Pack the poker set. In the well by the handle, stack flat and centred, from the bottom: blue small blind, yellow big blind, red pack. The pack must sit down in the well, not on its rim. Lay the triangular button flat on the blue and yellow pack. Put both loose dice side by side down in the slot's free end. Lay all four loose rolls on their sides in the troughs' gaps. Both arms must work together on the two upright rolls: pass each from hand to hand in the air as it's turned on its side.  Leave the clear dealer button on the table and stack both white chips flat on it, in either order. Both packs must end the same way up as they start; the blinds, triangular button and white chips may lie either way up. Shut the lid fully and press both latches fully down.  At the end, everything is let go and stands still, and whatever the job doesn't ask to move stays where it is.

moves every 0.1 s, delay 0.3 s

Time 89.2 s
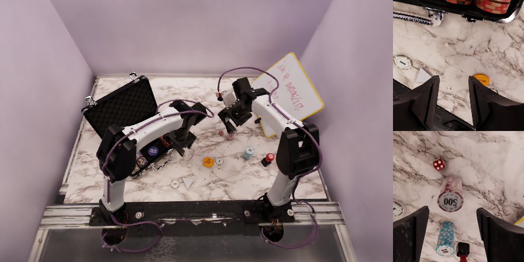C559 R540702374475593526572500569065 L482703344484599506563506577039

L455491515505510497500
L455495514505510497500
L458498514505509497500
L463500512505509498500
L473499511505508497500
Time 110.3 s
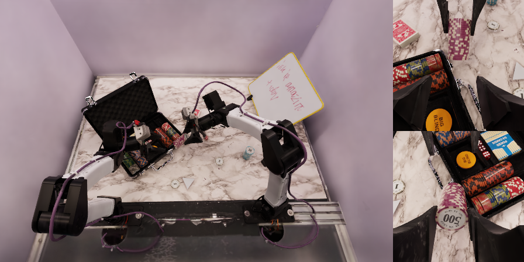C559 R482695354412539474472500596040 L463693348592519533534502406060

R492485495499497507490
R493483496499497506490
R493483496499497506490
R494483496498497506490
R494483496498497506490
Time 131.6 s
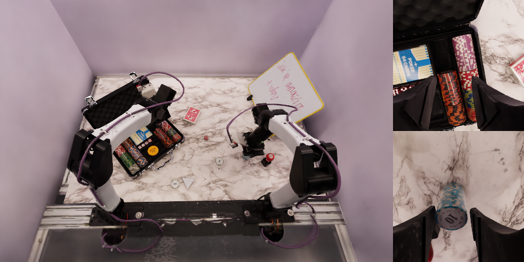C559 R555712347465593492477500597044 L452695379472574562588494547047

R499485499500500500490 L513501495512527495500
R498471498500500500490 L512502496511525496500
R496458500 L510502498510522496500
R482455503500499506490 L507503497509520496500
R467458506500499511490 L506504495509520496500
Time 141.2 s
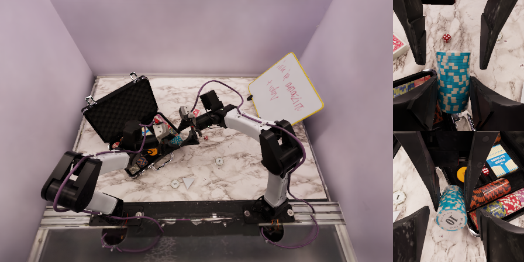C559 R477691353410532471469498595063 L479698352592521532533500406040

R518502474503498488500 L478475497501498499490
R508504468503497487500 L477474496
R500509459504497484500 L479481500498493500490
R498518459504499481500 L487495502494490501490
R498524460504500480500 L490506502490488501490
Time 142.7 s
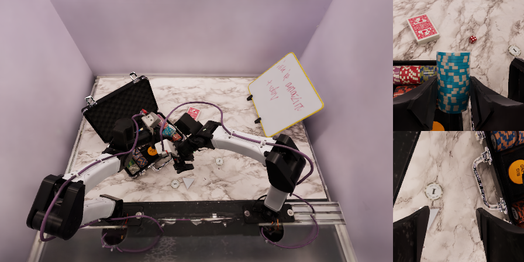C559 R474699324434570471458498591063 L468690358577526558562488423040

R503540490505506485500 L485502515491477500490
R506536497504506489500 L488498514494481499490
R507528501504505492500 L486495516494479499490
R508518502503504494500 L484496518493477499490
R507511502503503496500 L483496519492474499490
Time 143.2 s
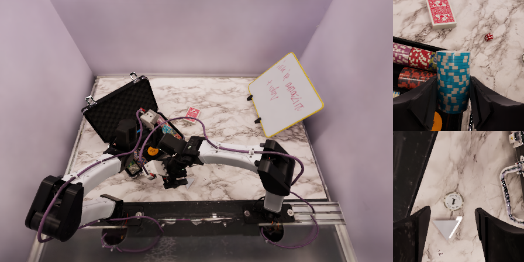C559 R471707312448582475457500590060 L465694360563535569577480440040

R508510502502503496500 L482497520491472499490
R508510501502502496500 L480501520490471500490
R508510501501502496500 L479505520488470500490
R508509500501502496500 L478508520487469501490
R506507500501501497500 L477508518487469500490
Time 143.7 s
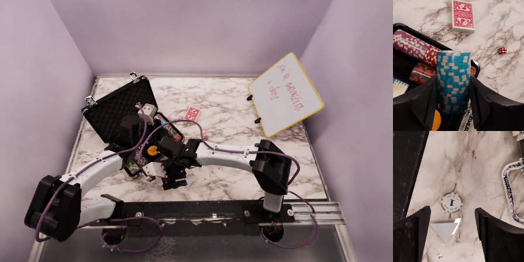C559 R471711313450584478459499591060 L461693365546541579589474462040

R504504500 L477507517488469501490
R501502500 L476507516488469501490
L476507516488469501490
L476507515488469501490
L475508513488469502490
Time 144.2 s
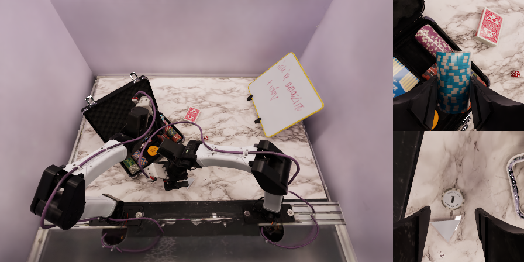C559 R473713313453586480460499592060 L457694372521554582595471495040

L475509512488469502490
L475509510487469503490
L474510508487469503490
L474511505486469504490
L473513502486469504490
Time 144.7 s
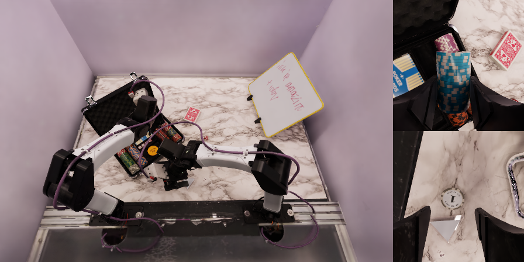C559 R473713313453586480460499592060 L452694379497564576591470528040

L474518498489475505490
L476521495492482506490
L476522492494488507490
L478519495496491507490
L478518496497492507490
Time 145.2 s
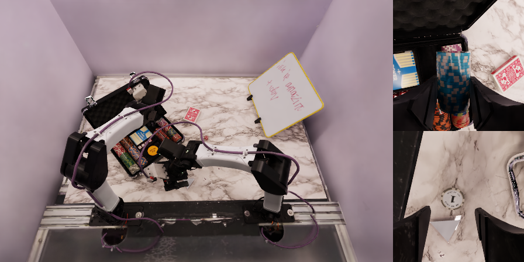C559 R473713313453586480460500592060 L450696384480574564579473555040

L478519497497492507490
L478520497497493507490
L477521498498493507490
L478518497498493507490
L479515497498494507490
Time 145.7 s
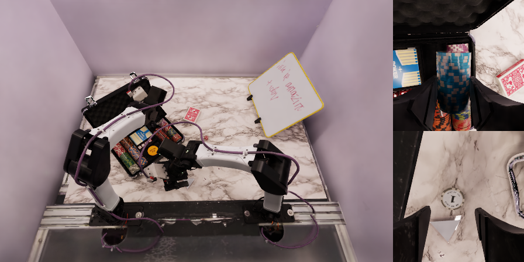C559 R473713313453586480460500592060 L450700384477576561576475560040

L480512497499494507490
L480511497499494507490
L480511497499494507490
L480511497499494507490
L482511496498495506490
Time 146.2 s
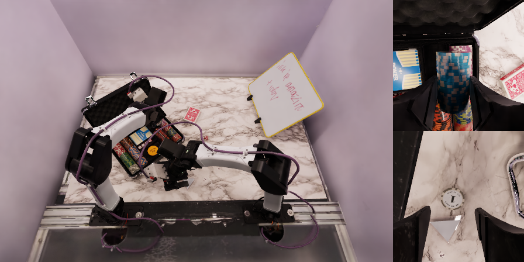C559 R473713313453586480460500592060 L449702384477577560576476561040

L486507497499496505490
L493502499500498503490
L497499500
hold
hold
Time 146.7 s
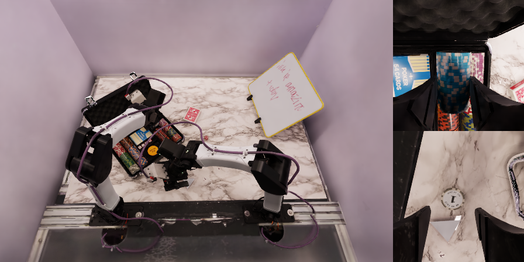C559 R473713313453586480460500592060 L445705383470576558574480564040

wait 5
R499507500 L501506501
R498515499 L500512502
R498523499499500501500 L500517502
R500529497 L500520502
R500524498 L500515502
R499516500 L500509502
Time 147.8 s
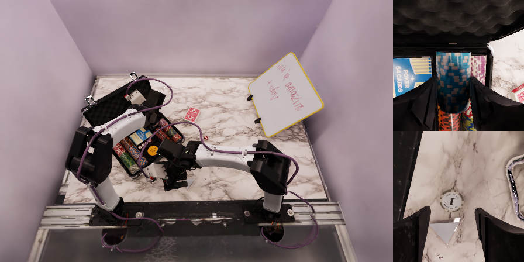C559 R472714313452586480460499592060 L444706384469575558574481565040

R498509501 L500503502
R499507500 L500501502
R501507500 L503503498
R502506499 L505504494
R504506499 L507504491
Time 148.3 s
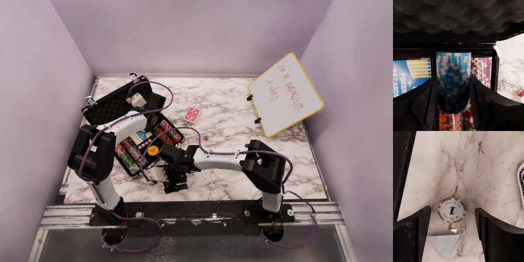C559 R472721313452585479460500592060 L444710384469575558574481565040

R504505499 L510504489
R504505498500500499486 L509501492
R504504499500500499486 L509498495
R502502499500500499489 L506496497
R503502499 L505496497
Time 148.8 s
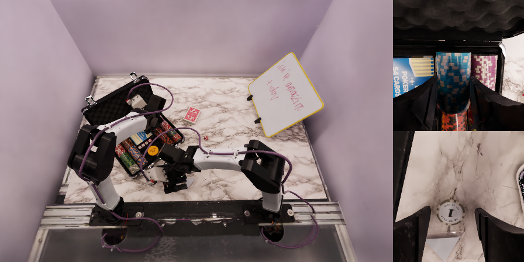C559 R472722313451585479460499592059 L444712382469576557574482565040

R503502499 L505496497
R503502499 L505496497
R503502499500500499482 L505497497
R503502499500500499482 L504497498
R503502499500500499487 L503498498
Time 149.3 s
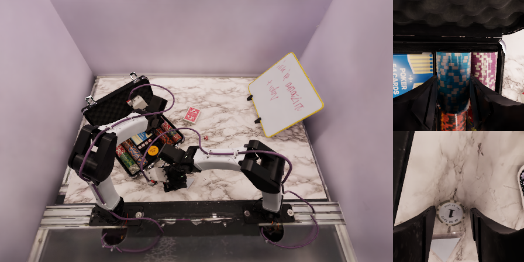C559 R472722313451585479460499592047 L445712382468576557573481565040

R504502500500500499491 L502498498
R504502500500500499491 L502498498
R503502500500500499491 L502498498
R503502499 L501498499
R503502500
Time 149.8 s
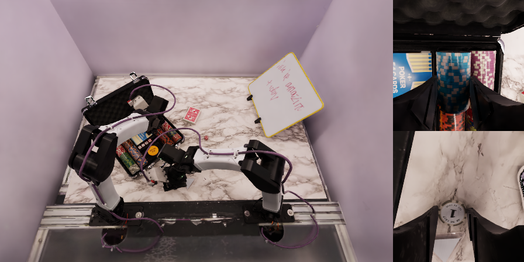C559 R471722313451585479460499591039 L445712382468575558573481565040

R504487499
R504472499
R504463499
R512455507
R514448516502501504490
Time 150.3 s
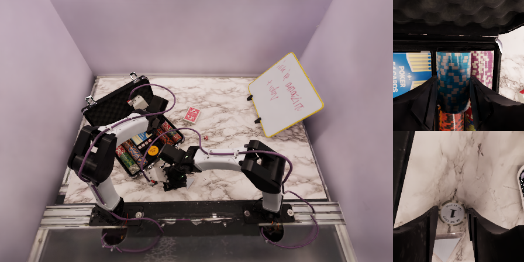C559 R471722313451585480460499591039 L445711382468575558573481565040

R513450519503501506490
R518459525503500507490
R524472526503499507490
R528481525502498506490
R534486524502498505490
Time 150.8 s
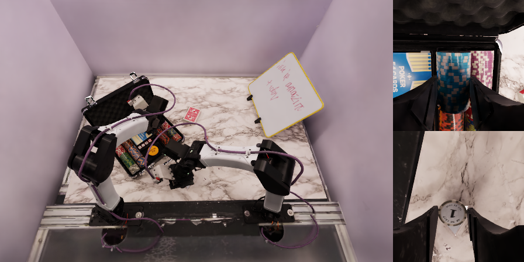C559 R480715313457587478461504592039 L445711382468575558573481565040

R533485524502497505490
R531485524502496506490
R532485524502496506490
R533486524503496506490
R534487522503496506490
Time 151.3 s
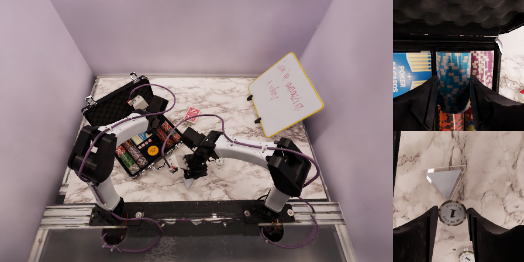C559 R495713322457588479463504593039 L445711382468575558573481565040

R534487523503496505490
R532488522503495505490
R527488520503495505490
R522489515503495505490
R516492511502495505490
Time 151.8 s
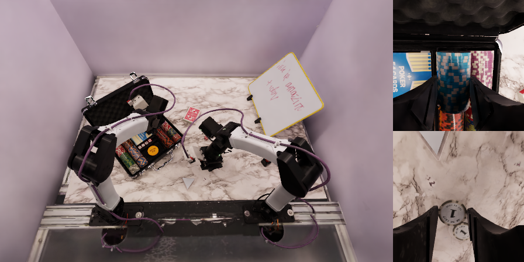C559 R509713330456587479464504593039 L445711382468575558573480565040

R510494509502496505490
R507496508502497505490
R504496508502497505490
R502497508502498505490
R501497509502498505490
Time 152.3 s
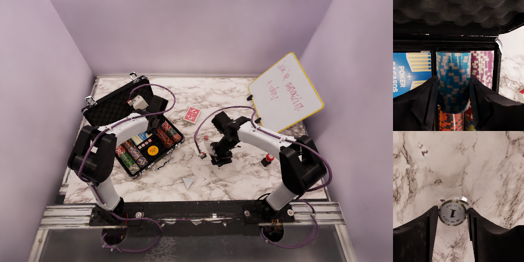C559 R519714335456587479462503592039 L445711382468575558573480565040

R501498508502499505490
R501498510502499505490
R499498510502499505490
R497496510503499505490
R495495508502499504490
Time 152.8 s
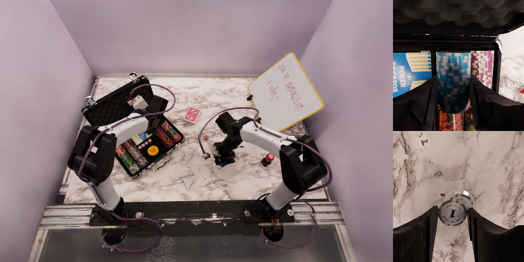C559 R522716336456587478460503592039 L445711382468575558573480565040

R494494507502499504490
R494493508502500504490
R494493508502500504490
R494493508502500504490
R495494508502500503490
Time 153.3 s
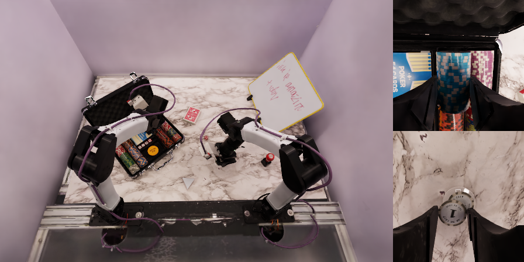C559 R523717336456587478460503591039 L445711382468575558573480565040

R495494507502500503490
R496495506
R497496504
R499498502
hold
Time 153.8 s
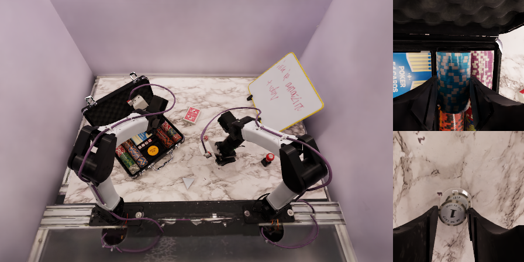C559 R522716337453586478460501591039 L445711382468575558573481565040

hold
hold
R500504500501500499490 L500500500500500500514
R499507500 L500500500500500500508
R498510500501500498490 L500500501500499500506
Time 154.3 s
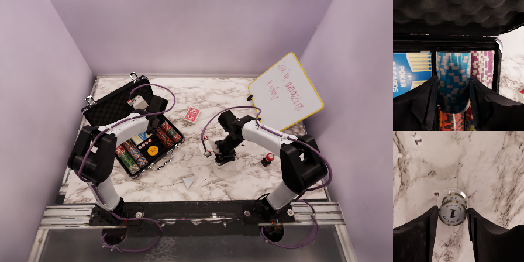C559 R522715338452585479460500591039 L445711382468575558573481565040

R499510498 L499497506503498500500
R501513497500500497490 L499496508504498501500
R503514496499501496490 L499496508504498500500
R504516494499501496490 L499496508504498500500
R505516492498501496490 L499497507504498501500
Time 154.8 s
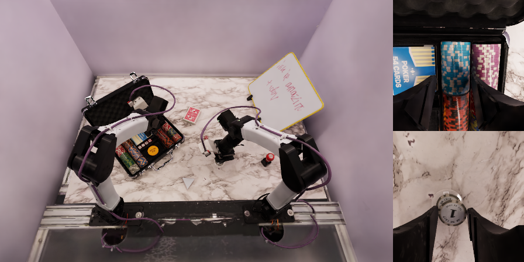C559 R520716340451585481460497591039 L446712379470578555574483565047

R506515491498501496490 L499497506504498501500
R506512491498501496490 L499498505503498501500
R506511491498501496490 L500499503
R506510491497501495490
R506510491497501495490
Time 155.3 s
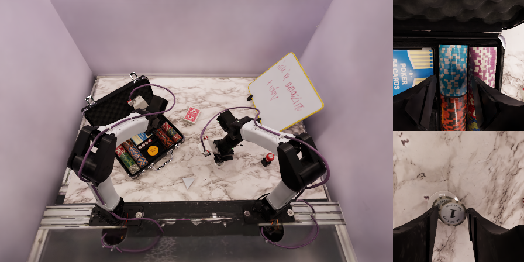C559 R520717341451585482460496591039 L446711381469576557574482565047

R505509492497500496490 L500503499
R505506494498500497490 L500503499
R503503497 L500503499
R502501498 L500503499
R501500499 L500503499
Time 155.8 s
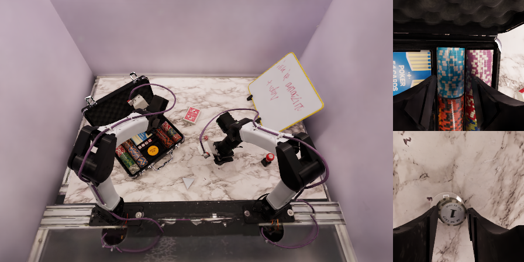C559 R521720339453586481460498592039 L446710382468575558573481565047

L500503499
L500502499
L500502499
R501500499500500499514 L500487499
R501500499500500499509 L499472499
R501500499500500499507 L499462498
L508460493498505501500
L515461487497509502500
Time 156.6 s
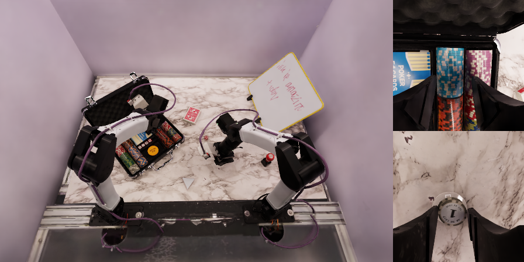C559 R521720339454587481460499592044 L446709382468575558573480565047

R500484500 L527473484497515504500
R500469500 L534484483496519505500
R500460501 L531495484496519506500
R511456506503500503500 L531498485496519506500
R525461506503500503500 L533500489496520505500
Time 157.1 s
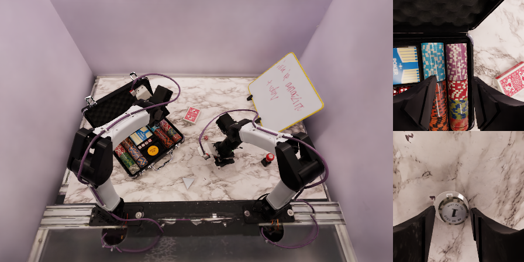C559 R522720338455587480460501592048 L453697383472574562577479560047

R532470503 L532501491497519505500
R538476505 L534504492496520505500
R538479505502497502500 L535507492496520505500
R539480506503496503500 L537505494497521505500
R540480506504496503500 L539504494498521504495
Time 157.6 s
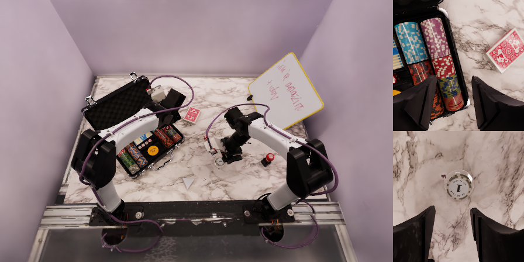C559 R530710338456587480463502593048 L466696379481573565589485543047

R541480507504495503500 L539503495498521504495
R540481506504495503500 L539503496498521504500
R527484506504494502500 L543503496498523504500
R514487504504494502500 L546504494498524504500
R503490503504494501500 L539504494498521503500
